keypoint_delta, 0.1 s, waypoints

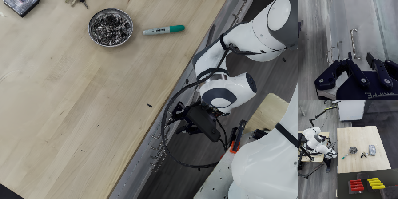R 91 1288 410, -65 74 -18, -69 -47 55, 44. Camera 1057, 0 93 37, 100 0 0

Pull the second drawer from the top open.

R505512489496495491492489497
